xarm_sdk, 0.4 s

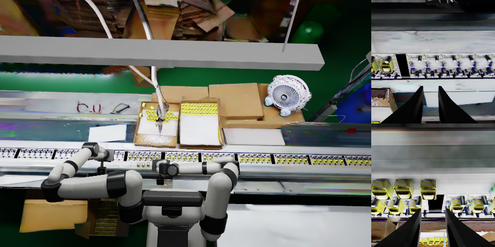R 304 98 14, 43 0 -90, 0 100 0, 28. L 311 405 77, 18 1 -98, 0 100 1, 17. Camera -111 -29 1288, 48 -1 -88, 2 -100 2
right.set_servo_cartesian([304.1, 97.6, 13.5, 179.7, 25.4, 180.0])
right.set_gripper_position(261)
left.set_servo_cartesian([311.0, 404.5, 77.5, 179.5, 10.3, 179.8])
left.set_gripper_position(157)

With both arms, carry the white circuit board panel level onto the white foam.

right.set_servo_cartesian([307.6, 146.1, 14.7, 179.4, 20.8, 180.3])
right.set_gripper_position(268)
left.set_servo_cartesian([309.0, 326.4, 26.9, 179.4, 20.0, 180.2])
left.set_gripper_position(170)
